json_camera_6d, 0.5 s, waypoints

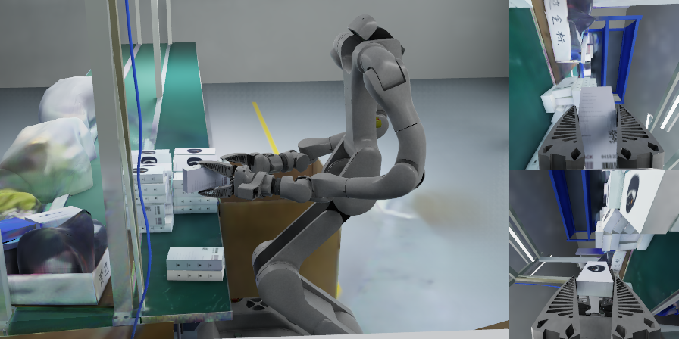R -106 7 2000, -78 12 -62, -8 95 30, 86. L -173 28 1936, -97 -10 22, 3 -94 -34, 94. Camera 896, 0 -94 -34
{"right": {"position": [-0.106, 0.007, 2.000], "rotation": [-0.626, -0.281, 0.728, -0.084, 0.952, 0.295], "gripper": 0.086}, "left": {"position": [-0.173, 0.028, 1.936], "rotation": [-0.241, 0.320, -0.916, 0.026, -0.942, -0.336], "gripper": 0.094}}

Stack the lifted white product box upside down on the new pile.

{"right": {"position": [-0.101, 0.006, 2.005], "rotation": [-0.613, -0.313, 0.725, -0.096, 0.941, 0.325], "gripper": 0.101}, "left": {"position": [-0.175, 0.031, 1.927], "rotation": [-0.257, 0.294, -0.921, 0.014, -0.951, -0.308], "gripper": 0.053}}
